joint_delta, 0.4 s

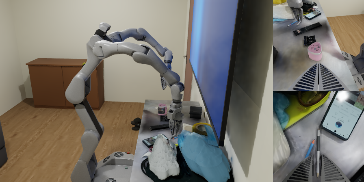R joints 51 -25 -154 -69 -101 30 -34, 560 -308 20, 0 -1 -100, -89 46 0, 20. L joints -62 55 152 -80 -59 -25 -59, 475 188 179, -11 -66 -74, -99 17 0, 0. Base. Camera 454 -1831 887, -10 93 -34, 99 11 0

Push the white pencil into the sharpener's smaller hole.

R493501501505500498501499 L500500500500500500500501 B500500500
